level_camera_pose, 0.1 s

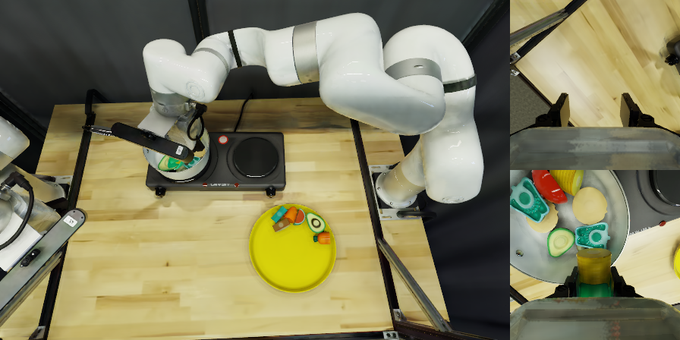R -186 686 343, -9 97 -24, 93 -1 -37, 36. L -395 600 111, 0 100 0, 57 0 82, 59. Camera 886, 1 91 40, 100 -1 0
R453672336491597476593499463036 L401650278500600500557500582059

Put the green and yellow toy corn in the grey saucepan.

R444677341491597476593500464000 L401650278500600500557500582060
